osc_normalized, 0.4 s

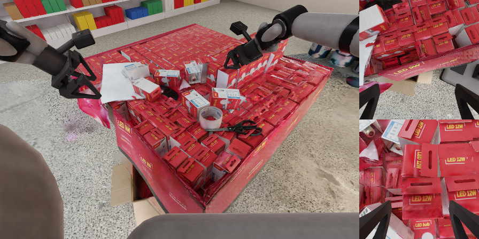R 693 -140 152, 52 38 -76, 58 -81 0, 67. L 471 298 213, 25 -52 -82, -90 -43 -1, 89. Base. Camera 68 61 500, 69 1 -73, 0 -100 -1

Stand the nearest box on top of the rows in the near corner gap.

[0.003, -0.004, -0.056, 0.004, 0.001, -0.002, -0.49, 0.000, 0.000, 0.000, 0.000, 0.000, 0.000, -0.98, 0.000, 0.000, 0.000]
